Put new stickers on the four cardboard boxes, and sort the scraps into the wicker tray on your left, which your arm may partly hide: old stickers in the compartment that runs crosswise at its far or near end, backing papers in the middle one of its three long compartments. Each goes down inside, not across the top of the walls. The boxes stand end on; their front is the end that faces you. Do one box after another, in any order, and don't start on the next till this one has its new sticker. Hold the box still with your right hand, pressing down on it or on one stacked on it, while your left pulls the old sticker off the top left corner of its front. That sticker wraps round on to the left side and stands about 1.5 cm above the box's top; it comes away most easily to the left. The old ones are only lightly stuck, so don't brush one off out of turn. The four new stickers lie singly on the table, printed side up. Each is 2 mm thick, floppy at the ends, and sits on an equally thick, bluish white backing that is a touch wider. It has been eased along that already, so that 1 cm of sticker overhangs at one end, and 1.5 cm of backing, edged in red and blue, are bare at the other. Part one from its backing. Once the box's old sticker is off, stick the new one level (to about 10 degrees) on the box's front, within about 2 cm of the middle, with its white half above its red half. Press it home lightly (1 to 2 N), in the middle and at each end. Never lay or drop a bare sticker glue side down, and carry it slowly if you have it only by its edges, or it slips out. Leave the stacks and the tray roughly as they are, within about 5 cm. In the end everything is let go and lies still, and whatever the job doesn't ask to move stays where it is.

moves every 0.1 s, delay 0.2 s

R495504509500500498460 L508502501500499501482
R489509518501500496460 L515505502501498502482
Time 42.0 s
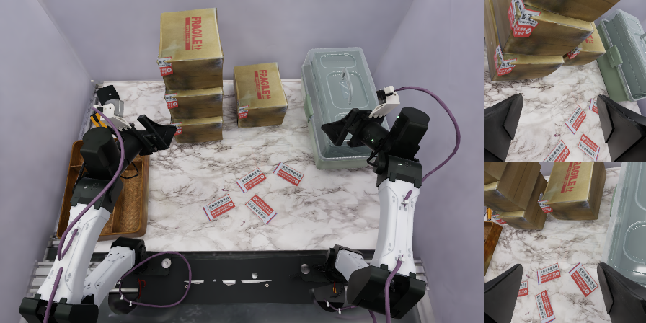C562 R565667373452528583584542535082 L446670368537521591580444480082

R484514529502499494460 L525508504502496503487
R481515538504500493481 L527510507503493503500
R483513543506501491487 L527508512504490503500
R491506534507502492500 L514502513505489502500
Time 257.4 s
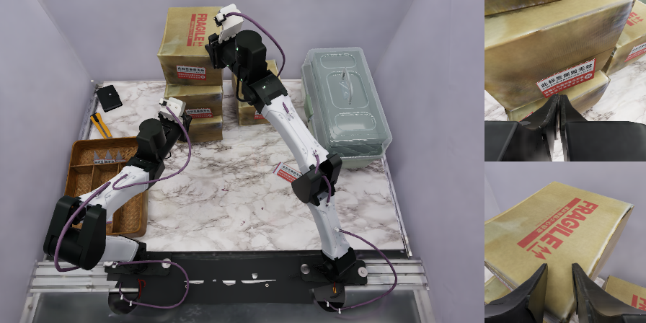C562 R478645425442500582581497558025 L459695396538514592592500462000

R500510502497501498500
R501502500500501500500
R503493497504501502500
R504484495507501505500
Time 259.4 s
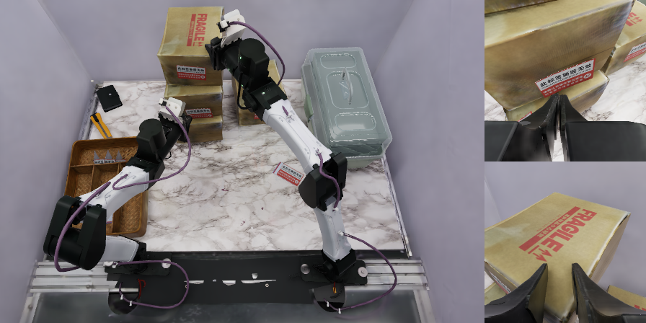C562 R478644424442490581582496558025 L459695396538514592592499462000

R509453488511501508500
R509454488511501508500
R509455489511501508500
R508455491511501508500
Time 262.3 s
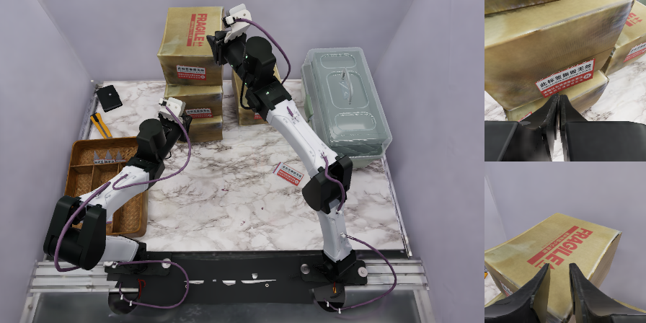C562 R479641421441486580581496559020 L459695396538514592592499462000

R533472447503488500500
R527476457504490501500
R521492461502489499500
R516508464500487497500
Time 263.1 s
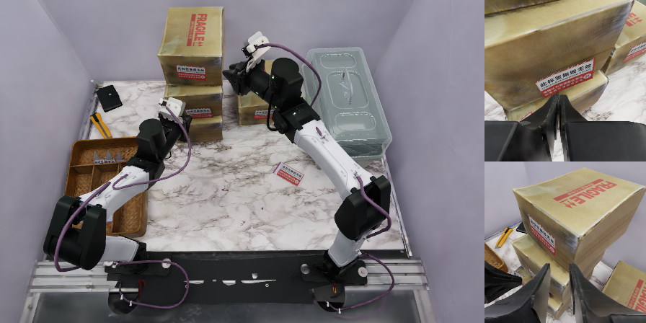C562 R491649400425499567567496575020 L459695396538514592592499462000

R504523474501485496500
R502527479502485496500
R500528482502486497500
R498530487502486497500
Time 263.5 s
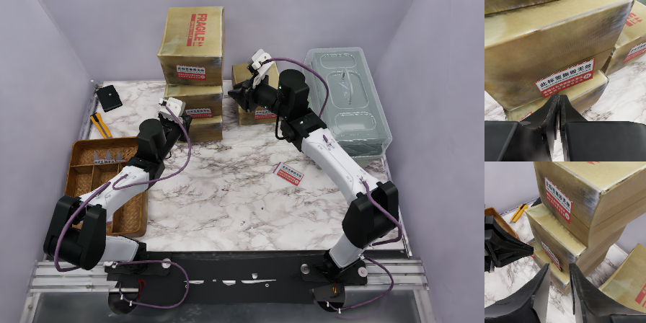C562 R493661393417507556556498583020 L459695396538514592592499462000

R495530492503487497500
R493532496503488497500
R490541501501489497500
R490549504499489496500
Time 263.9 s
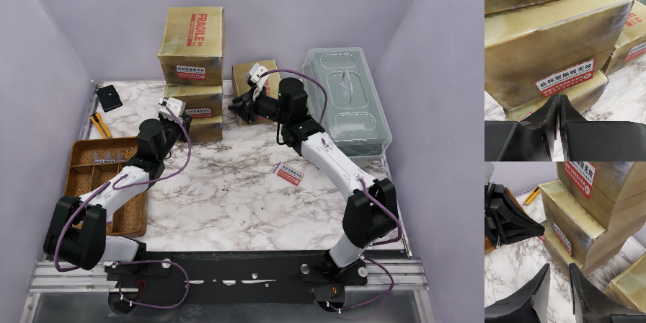C562 R491670390411511545545497589020 L459695396538514592592499462000

R490549505499490496500
R489546506500490496500
R489542507501491497500
R490537507502492498500
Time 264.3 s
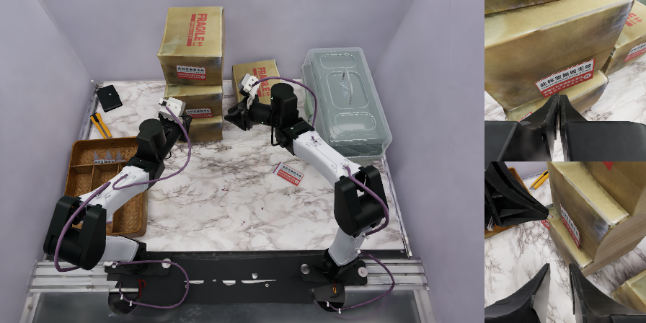C562 R487686392408517536537499593020 L459695396538514592592499462000

R492524505503493499500
R491513507504494500500
R490505509505495501500
R489501511505495501500
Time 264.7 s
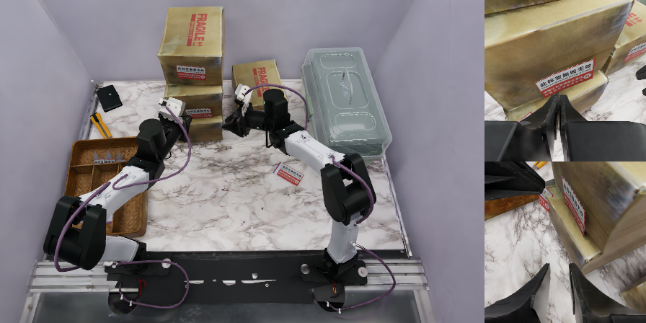C562 R485700393407522530532502595020 L459695396538514592592499462000

R491498509505496502500
R492494508504497502500
R493491507504497502500
R492489509504497502500
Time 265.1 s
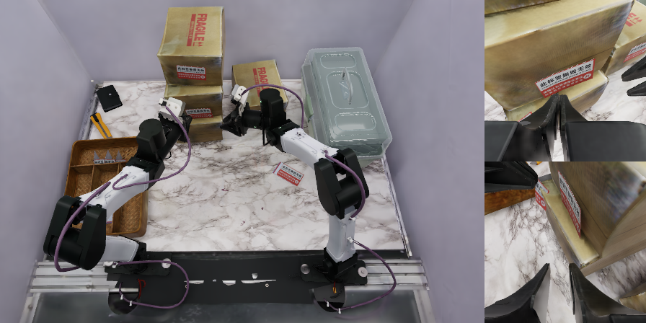C562 R483702396407523529530501595020 L459695396538514592592499462000

R492491509504498502500
R494495505502498501500
R494497505
R494496506
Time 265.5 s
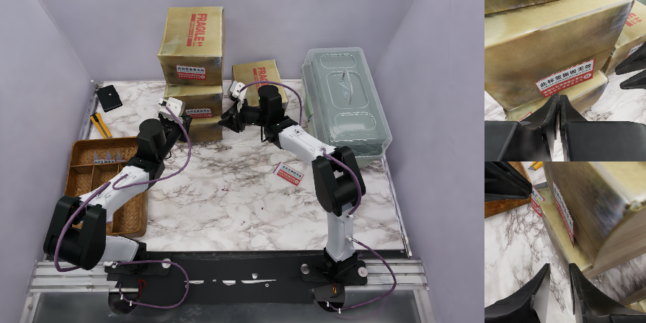C562 R481701399407521529530499596020 L459695396538514592592499462000

R495496505
R497497502
R498499500
R498498500
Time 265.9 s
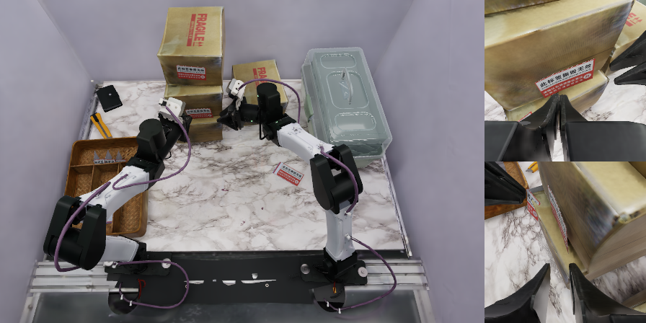C562 R480700401407520529530499596020 L459695396538514592592499462000

R498498500
R498498499
R499499498
hold
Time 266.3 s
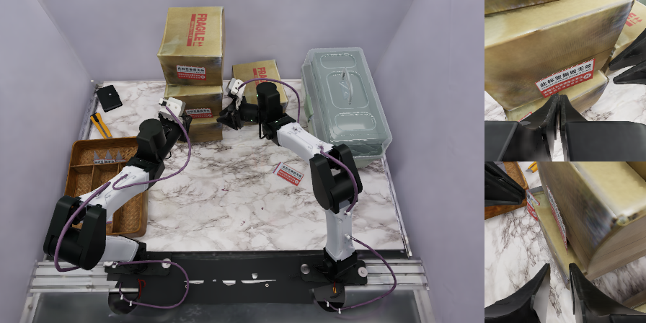C562 R480700401406520529529499596020 L459695396538514592592499462000

hold
hold
hold
R498500502
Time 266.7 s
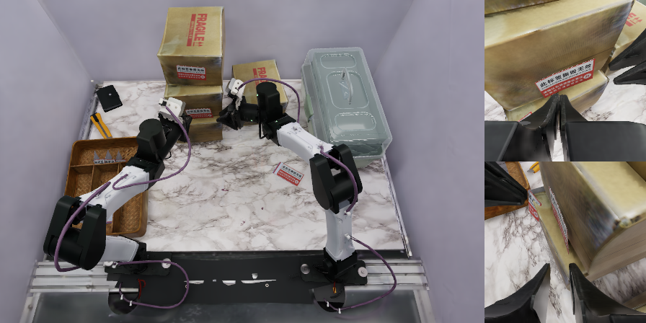C562 R480700401406520528528498596020 L459695396538514592592499462000

R496500503
R493500505
R492500506
R491501505
R492501504
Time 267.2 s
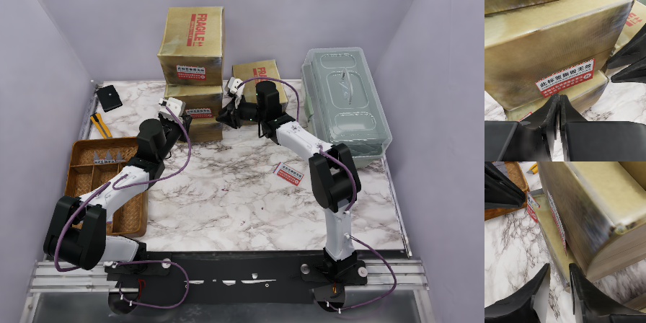C562 R479700402406520528528498596020 L459695396538514592592499462000

R493501504
R493501505
R495501505
R497501503
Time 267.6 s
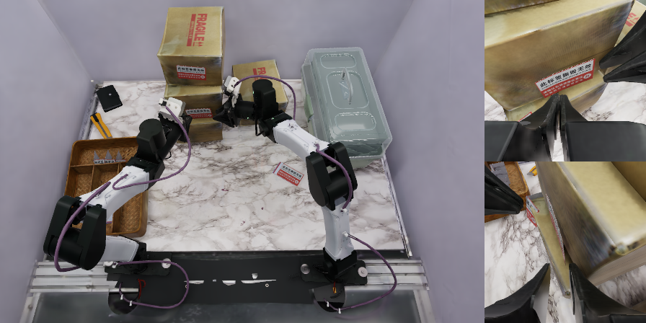C562 R476700403406520527527498596020 L459695396538514592592499462000

R499502502
R499501502
R499501502
R499500502
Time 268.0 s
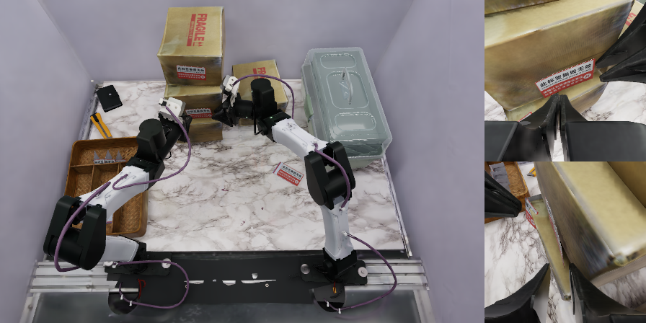C562 R476700404406520527527498596020 L459695396538514592592499462000

R499500502
R500501502
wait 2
R498501501
R497501500
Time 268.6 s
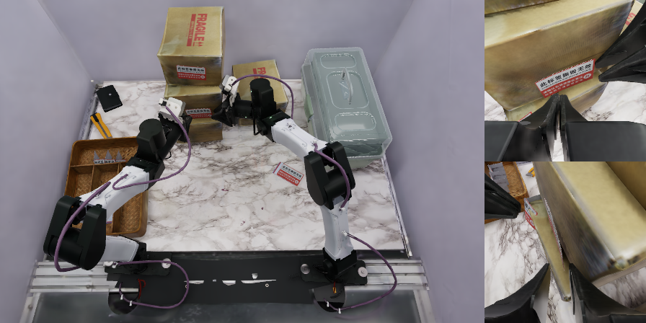C562 R475700404406520527527498596020 L459695396538514592592499462000

R493500500
R491499500
R492498500
R493498500
R494499500
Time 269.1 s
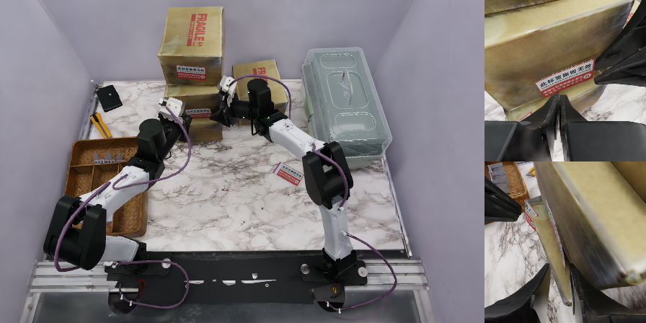C562 R473700404406520527527498596020 L459695396538514592592499462000

R494499500
R493499500
R494499500
R496498501
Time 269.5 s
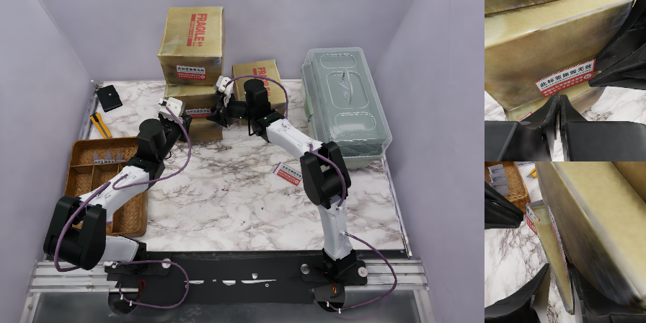C562 R471700403406520527527498596020 L459695396538514592592499462000

R498498501
hold
R501498501
R501498501
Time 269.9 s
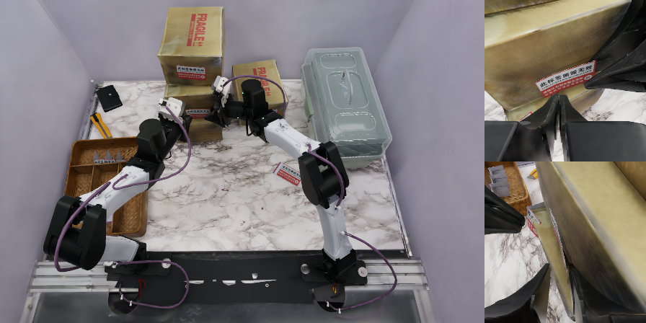C562 R470700403406520527527498596020 L459695396538514592592499462000

R501498501
R501498501
hold
R501498501
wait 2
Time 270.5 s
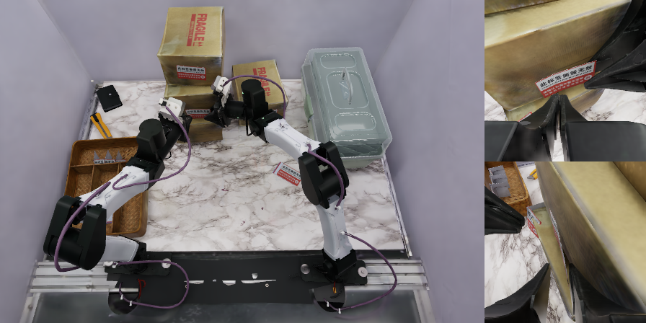C562 R470700403406520527527498596020 L459695396538514591592499462000

hold
R500498500501500500480
R500498500501500500480
R500499500501500500489
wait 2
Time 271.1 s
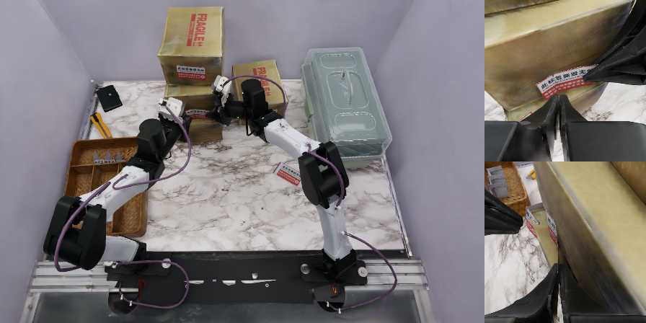C562 R470700404406521528528498596001 L459695396538514592592499462000

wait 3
R500498499500500502499
R500498499500499504499
R501497498500499507499
R501498496499499510499
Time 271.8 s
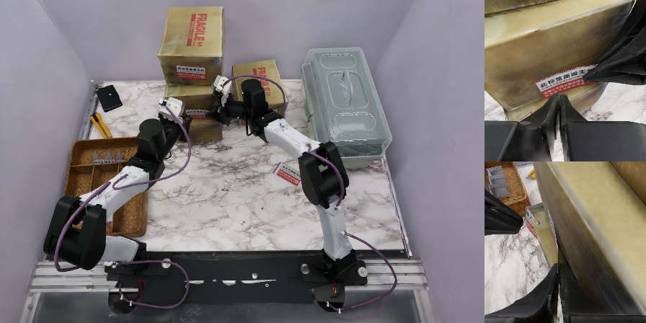C562 R470700404406520528528498596001 L459695396538514591592499462000

R501501493498498510499
R501499493497498509499
R502496496499498507499
R502498497499498504499
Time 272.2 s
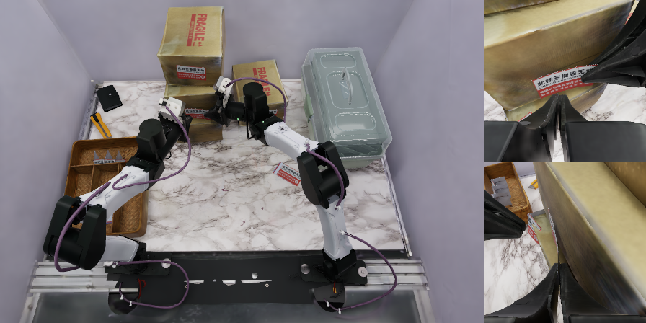C562 R469699403405512528529500596001 L459695396538514591592499462000

R503502497
R504505497
R504506497
R504506498
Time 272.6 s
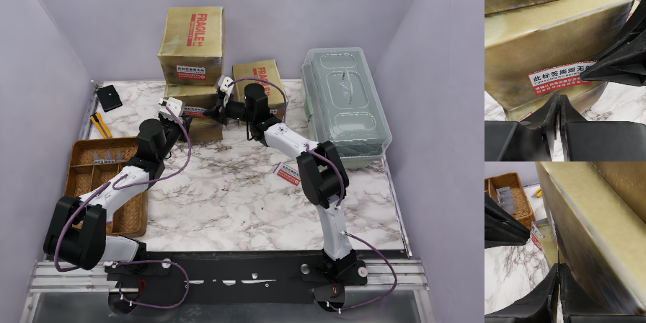C562 R468697403404509528528500596001 L459695396538514591592499462000

R503505498
R501502499
hold
hold
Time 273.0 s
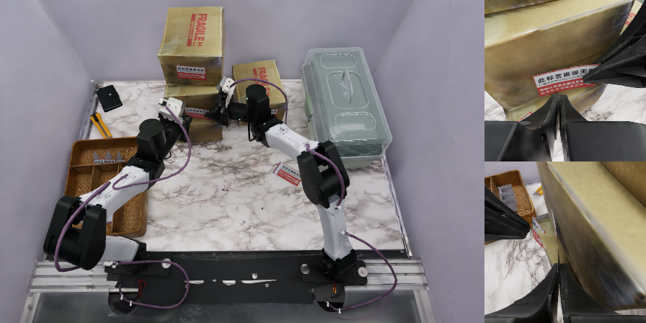C562 R470699403404509527527503596001 L459695396538514591592499462000

hold
R500495498 L498500501
R500492495 L496500502
R499487495 L494500504
R497483495 L493501506
R496478495 L492500507
R496477495 L494498506
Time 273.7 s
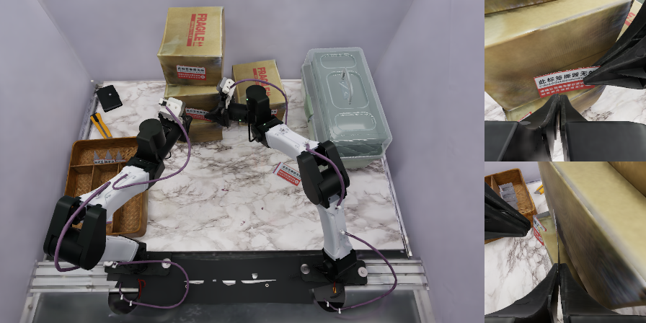C562 R470700402404510527527503596001 L458695396538514591592499461000

R497475499 L497495507
R497473504502501501499 L498493509
R497471506503501502499 L498492511
R496472507503501502499 L499489512
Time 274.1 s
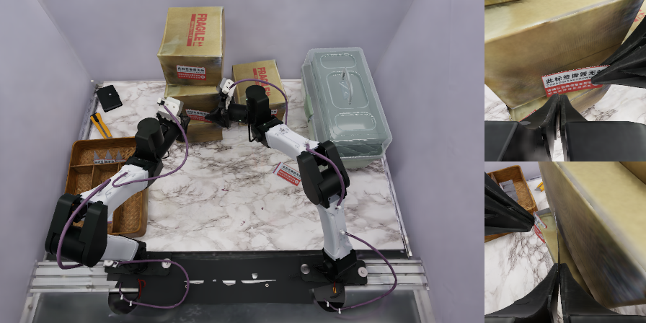C562 R470700402404511526527505596001 L457698397538516591592498461000

R496480506 L500485512504500499500
R496485504 L500484510504500499500
R497490503 L499485508504500499500
R497493502 L498485507504500499500
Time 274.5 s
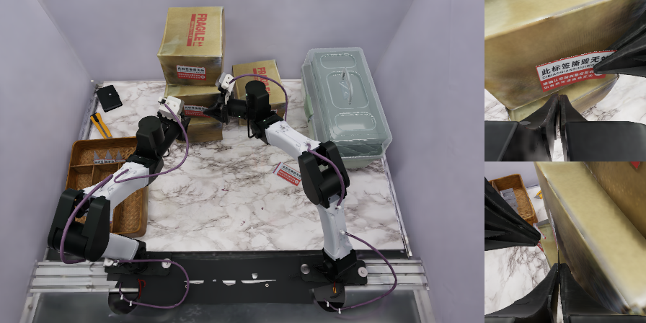C562 R469695404404509527527502596001 L457699399538517591592498461000

R497495501 L498485506504500499500
R497494501 L499485506504500499500
R497494501 L499485506504500499500
R497494501 L499487505504500500500
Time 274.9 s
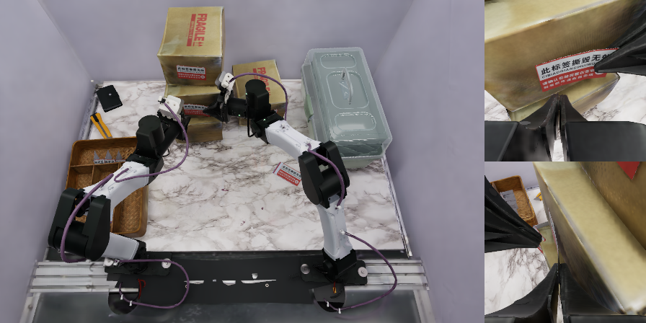C562 R469694404404509527527503596001 L457698399538517591592498461000

R498497501 L499492503
L500497501
hold
hold
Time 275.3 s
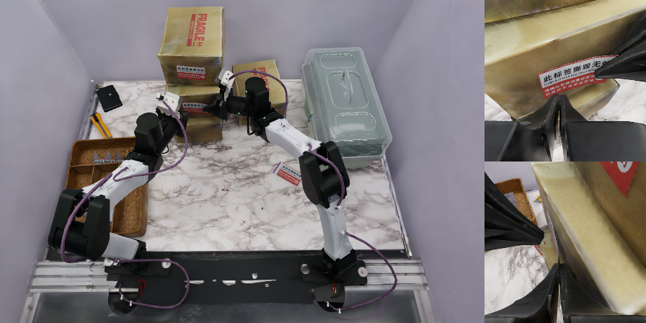C562 R469693404404509527527502596001 L457695401538514591592499461000

hold
hold
hold
L500500501
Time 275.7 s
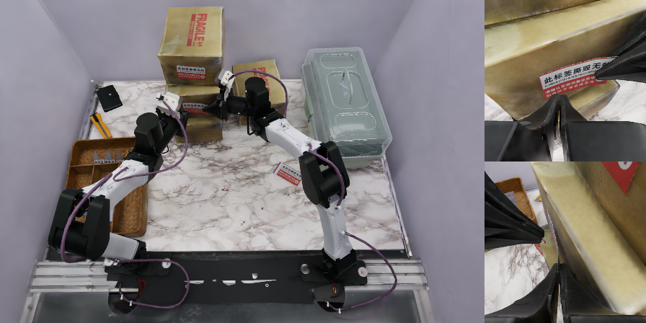C562 R469693404404509527527503596001 L457695401538514591592500461000

L500500503
L500500506
L499500508
L499500506
L498499507
L499499507
L499498507
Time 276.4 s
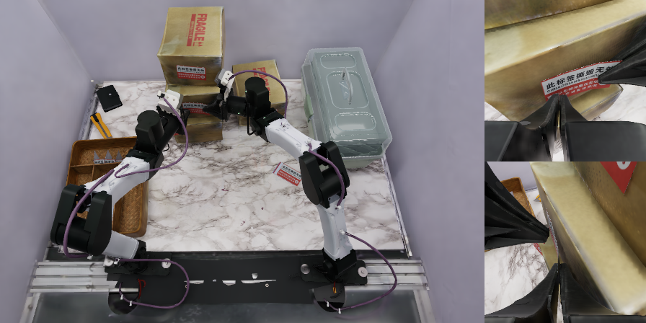C562 R469693404404509527527503596001 L457695403538514591592500461000

L499499505
L499500504
L498499504
L498499504
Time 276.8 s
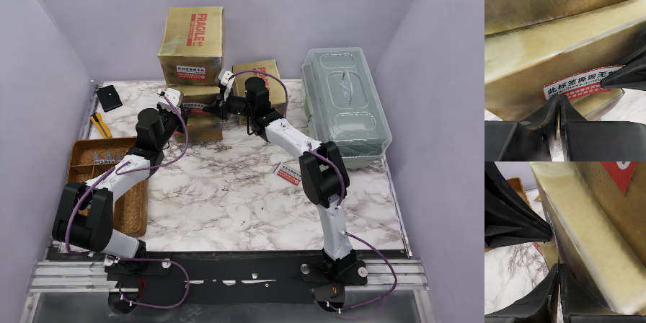C562 R469693404404509527527503596001 L457695404539514591592499461000

L497499503
L497498503
L496498503
L496498503
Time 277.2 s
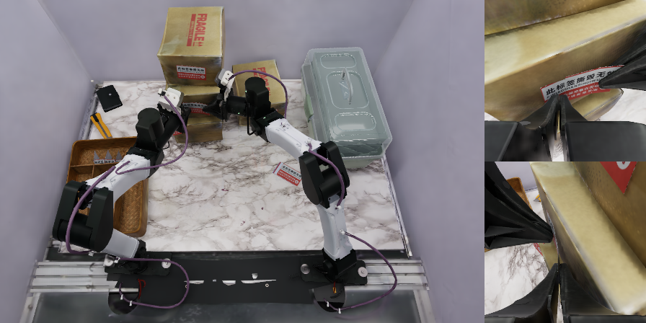C562 R469693404404509527527503596001 L457695404540514591592499460000

L497499503
L498499503
L498499503
L498499502
L498499502
L498500501
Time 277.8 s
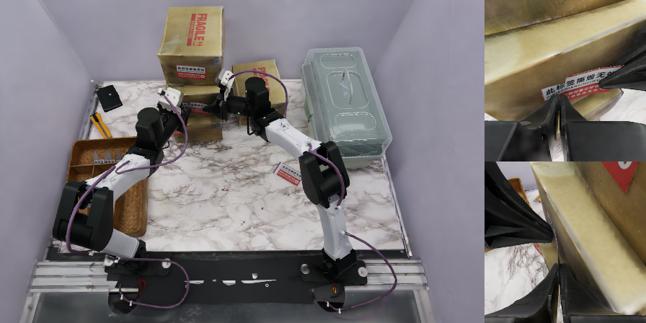C562 R469693404404509527527502596001 L457695405540514591591499460000

L498499501
L498500501
L498500501
L498500501
L498500501
L498499501
L498499501
L498499501
R500501500500500500514 L499500501
R500501500500500500511 L500500500
R504500499500500500510
R508499498
R515499495
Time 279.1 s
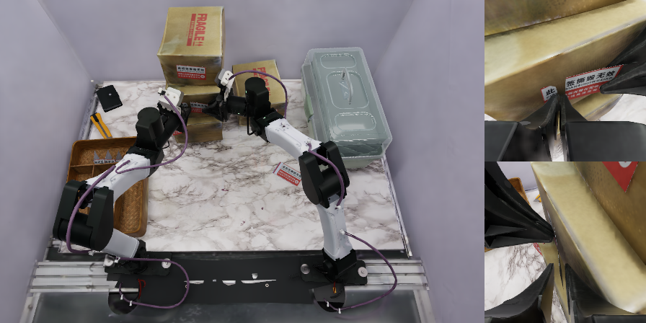C562 R469693404404509527527503596012 L457695405540514591591499460000

R522498491
R527496489501503500500
R528483488504505501500
R520469487508511501500
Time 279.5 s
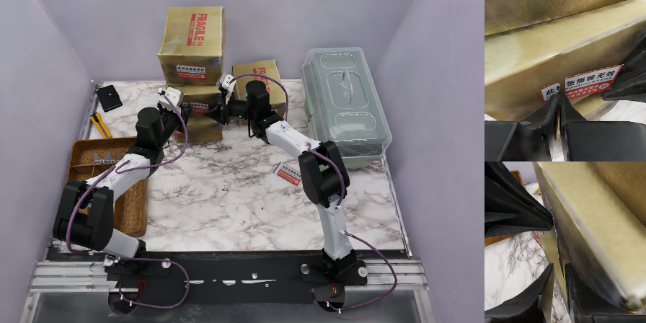C562 R472701403405514528529507596012 L457695405540514591591499460000

R511463488511516500500
R504467490511520499488
R499474491510521498488
R492481493508517499494
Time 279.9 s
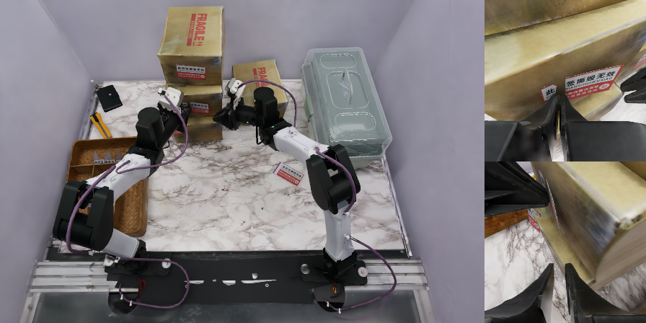C562 R477698400409515539540505592006 L457695405540514591592499460000

R492484498507512499500
R494484503507509500500
R499483504507506501500
R498482505506504501500
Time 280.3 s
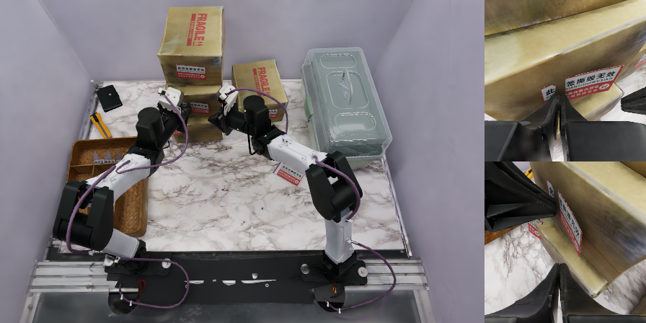C562 R473698398414517549550502587000 L457695405540514591592499460000

R495482505506502501500
R493482506506502502500
R492484505505501501500
R494491506504501500500
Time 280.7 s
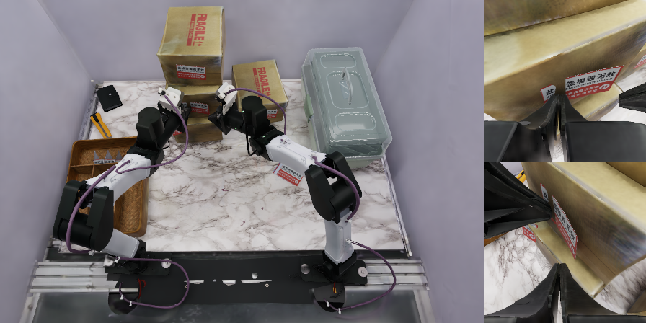C562 R472695399416515552553500585000 L457695405539514591592499460000

R495494507503500500500
R496495505503500500500
R498495503
R499495501
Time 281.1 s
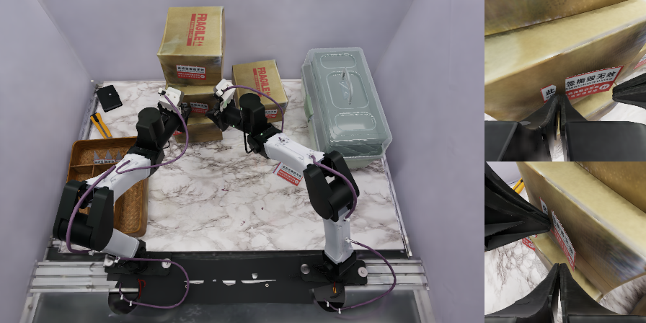C562 R471694401416514552553499585000 L457695405539514591592499460000

R499493501
R499493501
R499493501
R500494501
R500496500
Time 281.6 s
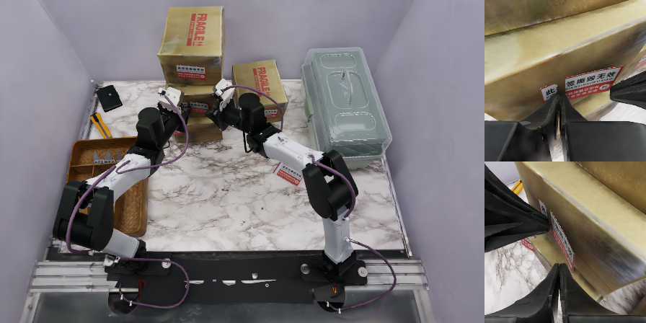C562 R470694401416513553553499585000 L457695405539514591592499461000

R500497500
R500497500
R500497500
R500497499
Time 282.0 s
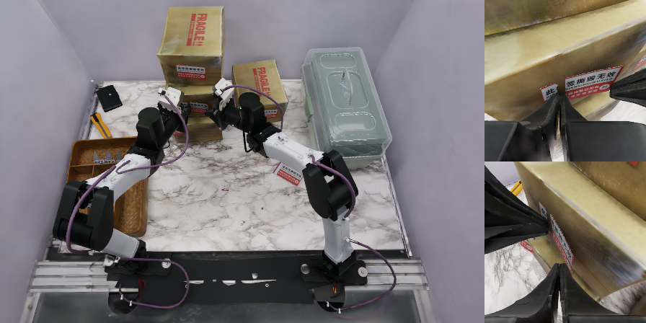C562 R470694401416513553553498585000 L457695405539514591592499461000

R500498499
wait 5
R500499501
R500499504
R500499507
R499498511
R499502510
R500509511
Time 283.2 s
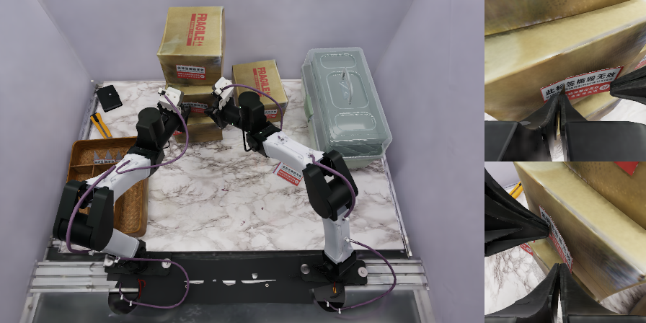C562 R470691402416511553553496585000 L457695405539514591592500461000

R500515510497500498500
R500516511497500498500
R501514511497500498500
R502512511498500498500
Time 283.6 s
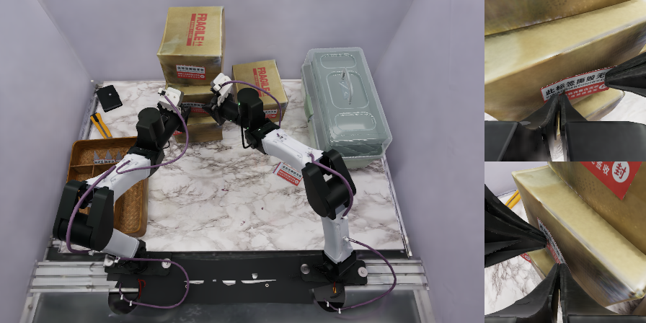C562 R469690404416510553553496585000 L457695405539514591592500461000

R503511509
R504511508
R504512507
R504512507
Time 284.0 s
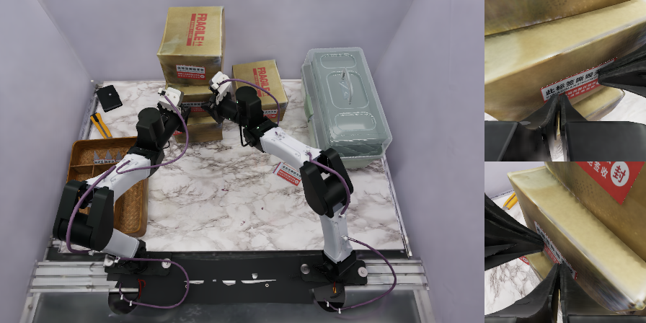C562 R468690405416511553553496585000 L457695405539514591592500461000

R504511506
R504509504
R505505504
R504502504
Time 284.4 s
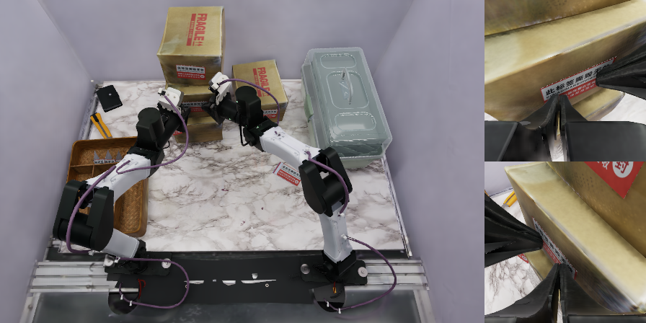C562 R468693406415512552552497586000 L457695405539514591592500461000

R504501504
R503501503
R503501503
R503501503
R503501503
R502500503
R502501503
R502501503
R502501502
R502500503
R502501503
R502500502
R502500502
R502500502
R502500502
R510500490 L496500486
R519500478 L491500471
R519500478 L492501472
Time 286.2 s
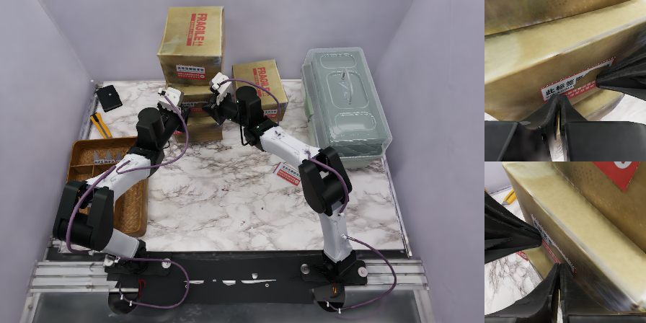C562 R468693406415513551551497586000 L457695405539514591592500461000

R513485468501498502500 L494498478
R498465458505494506500 L497500488
R494450453506492507526 L511510493496501501500
R494441458507492508526 L525512495495501501500
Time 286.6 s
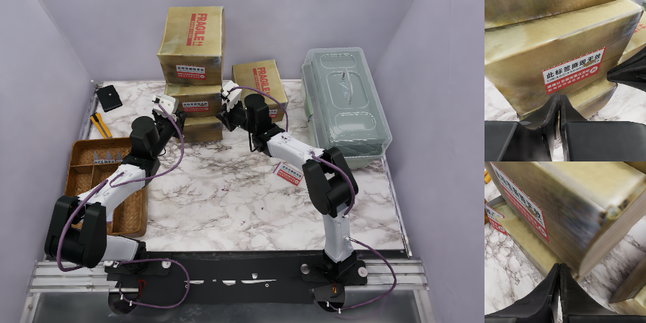C562 R479703405422521559560498580000 L455692398539509592592500461000

R493432463507493508522 L529509498495501501500
R496434463505494508500 L528509501496501501500
R498439462503494506500 L518506506496499500500
R495455465500493505500 L511504507497499500500
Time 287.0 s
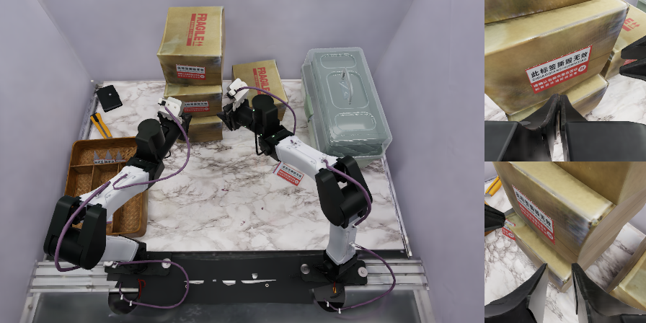C562 R483688401423512563562494578025 L461694396540511591592501460000

R495458467499494504500 L508502505
R495457469499494504500 L508501503
R496449470500495505500 L507501503497501499500
R494446470501494506500 L508501503497501499500
